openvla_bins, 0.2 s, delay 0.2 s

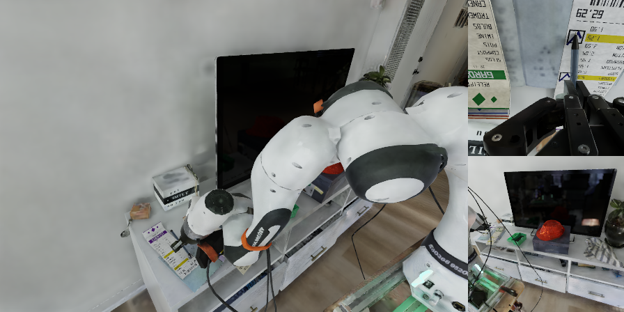R -181 302 789, -43 56 70, -60 40 -69, 7. Camera 731, 5 -85 -53

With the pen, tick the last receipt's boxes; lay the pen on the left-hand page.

139 130 126 113 137 111 0
